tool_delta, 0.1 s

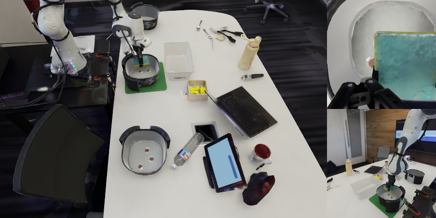R -162 968 1027, -1 100 -1, -22 0 97, 71. Camera 1120, 0 83 55, 100 0 0

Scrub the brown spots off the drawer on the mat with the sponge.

R490502549500499501460
